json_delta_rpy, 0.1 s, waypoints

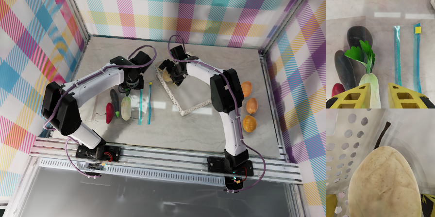R 458 21 43, 36 40 -84, -37 -77 -52, 93. L 305 182 147, 42 17 -89, 9 -98 -15, 18. Camera -185 3 860, 47 3 -88, 10 -100 2

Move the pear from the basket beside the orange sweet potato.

{"right": {"position": {"x": 3.7, "y": -1.1, "z": -8.2}, "rotation": {"roll": -1.1, "pitch": 0.1, "yaw": 0.2}}, "left": {"position": {"x": 0.2, "y": -0.1, "z": -0.3}, "rotation": {"roll": -0.2, "pitch": 0.0, "yaw": 0.3}}}
